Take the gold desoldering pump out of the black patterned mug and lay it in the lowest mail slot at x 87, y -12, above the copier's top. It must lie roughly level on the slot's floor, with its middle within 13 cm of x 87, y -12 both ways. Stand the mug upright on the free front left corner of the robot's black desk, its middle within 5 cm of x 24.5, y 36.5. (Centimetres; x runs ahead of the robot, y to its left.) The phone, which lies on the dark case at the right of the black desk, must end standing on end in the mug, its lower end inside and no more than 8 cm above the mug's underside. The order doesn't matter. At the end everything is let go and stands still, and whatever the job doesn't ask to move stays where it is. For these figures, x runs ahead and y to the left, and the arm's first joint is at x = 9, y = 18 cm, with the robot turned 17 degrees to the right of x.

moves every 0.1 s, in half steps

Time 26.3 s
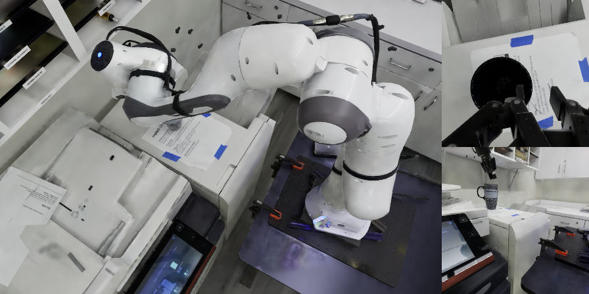C564 R462710390529592526570498429036e550611334

R506558513
R507546511499498506500
R505540509499498506500
R503534508501498506500
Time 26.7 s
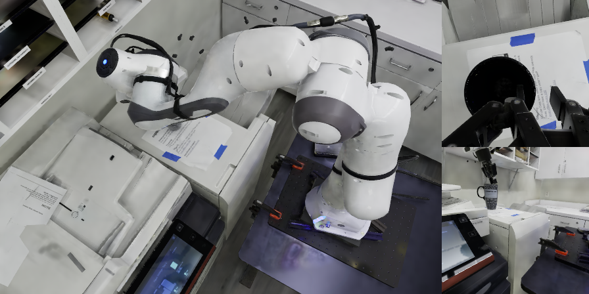C564 R462716390529592526571497429036e549612335

R503532508501498506500
R503532508501498506500
R501532508499498506500
R501530508499500506500
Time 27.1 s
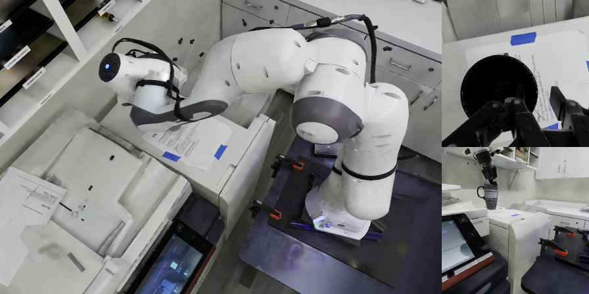C564 R463719391530592527571498429036e548613335

R501530508499500506500
R501524508499500508500
R501520506499498508500
R503514506499498508500
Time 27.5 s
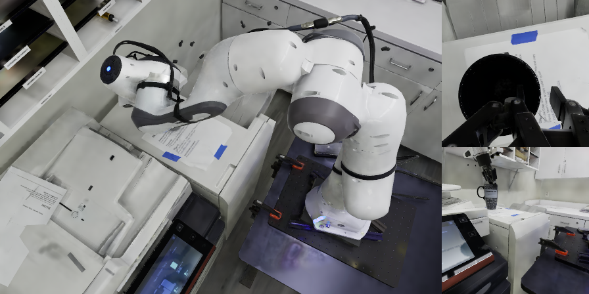C564 R462722391529592526571498429036e547613335

R503510506499498506500
R503510506499498506500
R503508506499498506500
R503508504
